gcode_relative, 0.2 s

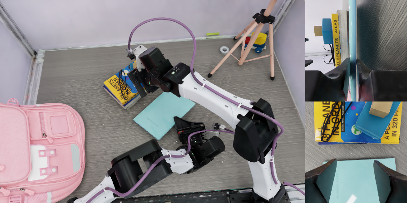R 429 53 151, 55 41 -72, 61 -80 0, 64. L 317 -63 45, 97 9 -23, -22 -16 -96, 9. Camera -30 49 897, 46 -2 -89, -8 -100 -2

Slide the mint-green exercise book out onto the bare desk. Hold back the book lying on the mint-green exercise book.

T1 G91 G1 X0.2 Y-0.6 Z1.0 A0.0 B0.0 C0.0 S62.4
T2 G91 G1 X0.0 Y0.0 Z0.0 A0.0 B0.0 C0.0 S0.0
